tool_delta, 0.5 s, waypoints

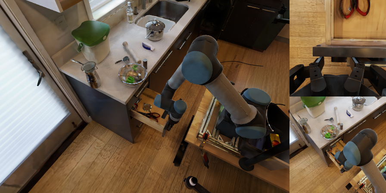R 189 1052 487, -7 100 3, 49 1 87, 55. Camera 853, 0 81 58, 100 0 0

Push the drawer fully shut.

R631502515499568501499
